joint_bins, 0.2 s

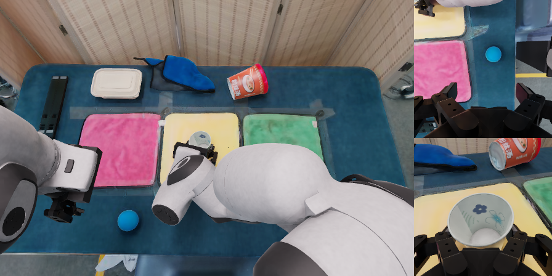R joints 8 31 26 -127 -116 130 98, 550 16 51, 79 -18 -59, -21 -98 2, 66. L joints -1 -42 0 -153 1 112 45, 330 246 307, 1 1 -100, -100 4 -1, 85. Camera 215 -35 869, 41 4 -91, 5 -100 -2

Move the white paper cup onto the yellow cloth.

128 130 128 129 126 128 130 198 128 128 128 128 128 128 128 255
